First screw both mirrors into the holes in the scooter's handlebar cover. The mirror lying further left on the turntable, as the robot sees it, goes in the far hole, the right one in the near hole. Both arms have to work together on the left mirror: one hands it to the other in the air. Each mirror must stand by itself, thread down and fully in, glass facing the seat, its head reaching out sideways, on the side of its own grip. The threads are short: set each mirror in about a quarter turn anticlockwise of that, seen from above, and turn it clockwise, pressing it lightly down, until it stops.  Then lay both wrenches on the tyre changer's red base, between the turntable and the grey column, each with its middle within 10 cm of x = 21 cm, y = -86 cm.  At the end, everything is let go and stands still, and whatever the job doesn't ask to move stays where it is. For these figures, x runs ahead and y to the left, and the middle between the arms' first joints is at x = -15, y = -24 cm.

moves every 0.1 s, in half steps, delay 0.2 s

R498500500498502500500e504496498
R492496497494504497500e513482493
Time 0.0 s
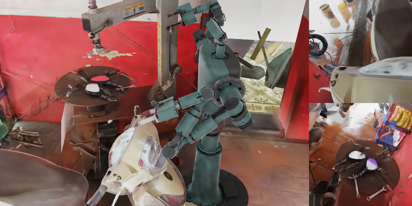C535 R524707761406535493483472594086e612730817 L484724534407537492504531595086e515759525

R484494495489508493500e525460484 L500504498
R476496494483514488500e536440475
R468498495481518486500e541420463
R458498494479522486500e538402451
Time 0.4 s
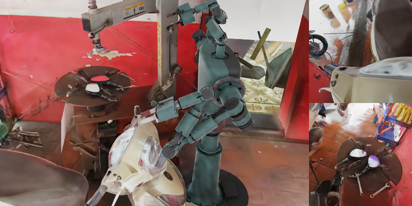C535 R521707761408539497488481597086e616721813 L484724534407537492504531595086e515759525

R447502491477526484500e531382439
R439510491477528484500e517368425
R430516492479530484500e500360412
R424524491483532486500e479354398
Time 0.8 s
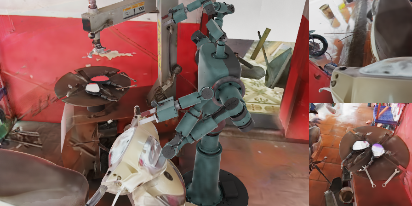C535 R510709759414550506507499600086e621697800 L484724534407537492504531595086e515759525

R419534487485532487500e454358386
R415546483487528487500e431366375
R416556479489524489500e413384368
R418566475493522491500e397404365
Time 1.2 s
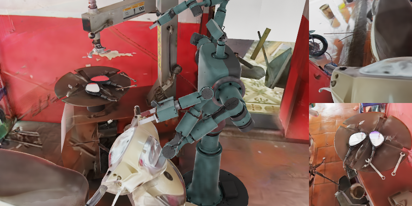C535 R492716757423560519531510594086e612669776 L484724534407537492504531595086e515759525

R422576469495518492500e384426361
R431586464495514490500e381450363
R441592461495510490500e383474369
R452594458497506490500e390494378
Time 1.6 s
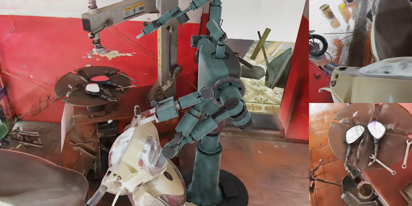C535 R476733751431567526546514587086e590652748 L484724534407537492504531595086e515759525

R462592456497504490500e401510389
R472590455497502490500e414520402
R482580458497500490500e431526420
R489566465497498492500e449526437
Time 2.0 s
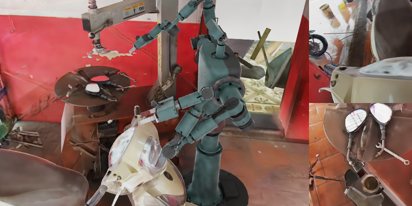C535 R468753742437573527552513584086e570651724 L484724534407537492504531595086e515759525

R494548473497498494500e464520455
R498528482e480512474
R497508490e493504491
R496500496
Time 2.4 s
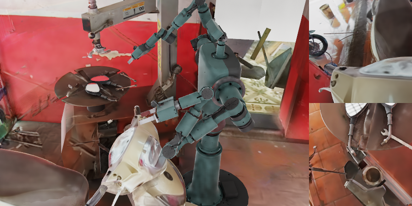C535 R466764737441576526553513584086e560655713 L484724534407537492504531595086e515759525

R496500496
R499500494
R497498494
R496498496
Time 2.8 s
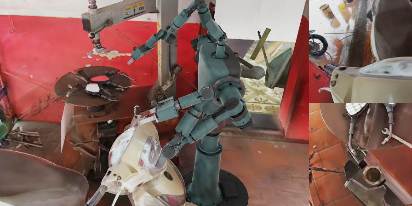C535 R467764737441576526552512585086e560656712 L484724534407537492504531595086e515759525

hold
R494502501498502500500e492500505
R475506508498504502500e474506502
R452512520496508504500e451518490
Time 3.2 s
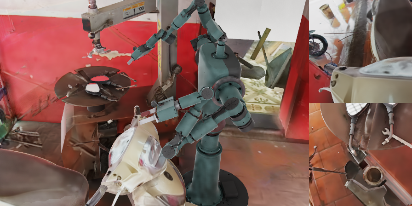C535 R466764737441577525552513584086e557657711 L484724534407537492504531595086e515759525

R435522532498510502500e429530482
R420530541496514504500e413540482
R410542544496514504500e404556476
R406552544498512502500e398572475
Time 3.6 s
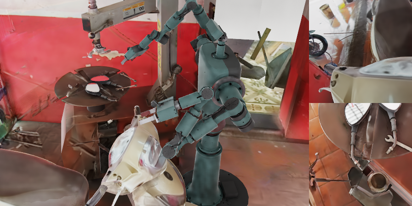C535 R452768744441576528559517579086e545663709 L484724534407537492504531595086e515759525

R408564542502506498500e400586475
R413576533503502494500e404600474
R422588521503500492500e414610474
R437600509505496488500e428616478
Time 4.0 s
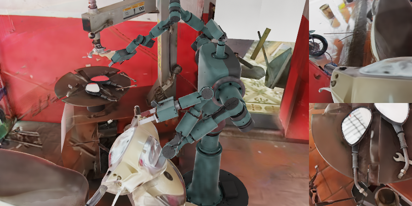C535 R431781752443576531564518574086e524680704 L484724534407537492504531595086e515759525

R450608496505494486500e442616479
R465610483506492482500e455614482
R480610476506492480500e467606485
R494602473506492482500e479592488
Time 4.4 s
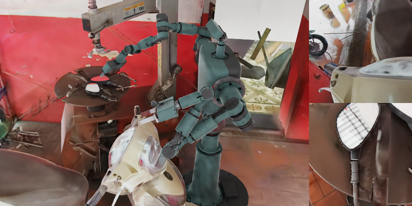C535 R420803752449580532564510576086e511704699 L484724534407537492504531595086e515759525

R502588474505494484500e489574491
R506566478505496488500e495556493
R505538486503496494500e498532496
R502514496e500510500
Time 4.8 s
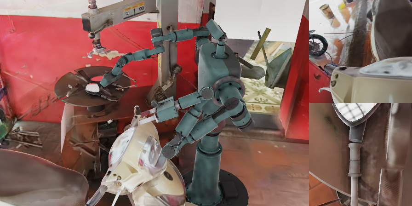C535 R419821747457584533561500579086e507720697 L484724534407537492504531595086e515759525

hold
hold
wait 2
R494510501500500498460
R490520503500500500460
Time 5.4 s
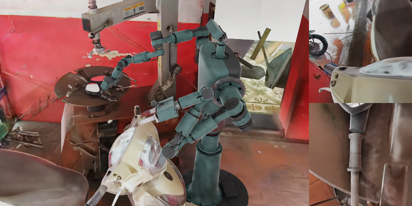C535 R419823746457584533561500580086e506723697 L484724534407537492504531595086e515759525

R492524505500500500468
R490524505500500500486
R488524505500500500494
R490522505
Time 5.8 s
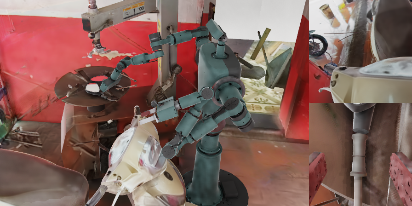C535 R417828746457584532560500580042e505727699 L484724534407537492504531595086e515759525

R489522507
R489524509
R493516507
R493516507
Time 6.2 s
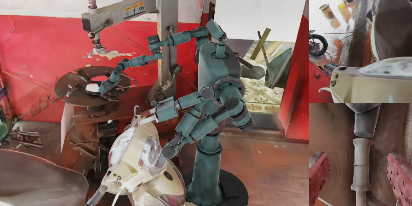C535 R414833748457584532560500580041e503731702 L484724534407537492504531595086e515759525

R491520507
R495514506
R493516505
R489522509
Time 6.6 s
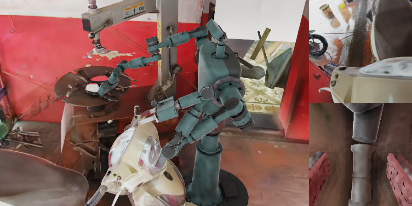C535 R413836749457584532560500580041e502735705 L484724534407537492504531595086e515759525

R493514507
R500504502500500500460
R500502500500500500460
R500500500500500500476
